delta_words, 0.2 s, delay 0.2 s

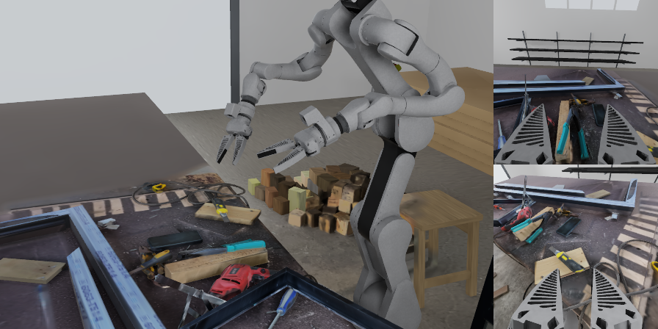R -74 720 2016, -31 74 -60, -81 12 57, 65. L 65 584 1621, -87 37 -32, -35 -2 94, 119. Camera 888, 0 34 94, 100 0 0

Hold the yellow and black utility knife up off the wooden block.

R left 22 down 31 near 39 tipaway 7 ccw 21 tipleft 3 open 1
